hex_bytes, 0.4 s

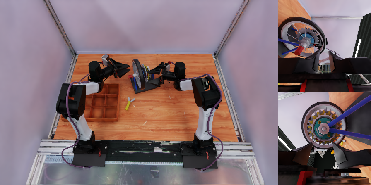R 53 792 588, -95 11 30, 6 98 -18, 80. L -84 716 600, 85 0 53, 0 -100 0, 36. Camera 936, -2 86 51, 100 2 0

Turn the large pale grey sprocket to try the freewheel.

7F98057F68057F9806AE8800800800800800800977
